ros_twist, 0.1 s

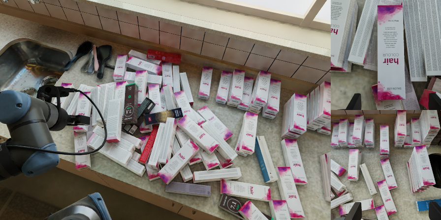R 376 -370 424, 47 -1 -88, 0 -100 1, 88. L 370 427 102, 35 5 -93, 33 -94 7, 88. Camera 153 11 791, 47 16 -87, 33 -94 1

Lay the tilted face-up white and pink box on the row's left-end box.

right_twist: {linear: {x: 0.000, y: 0.000, z: 0.000}, angular: {x: 0.00, y: 0.00, z: 0.00}}
right_gripper: {position: 0.088}
left_twist: {linear: {x: 0.000, y: 0.000, z: 0.000}, angular: {x: 0.00, y: 0.00, z: 0.00}}
left_gripper: {position: 0.085}
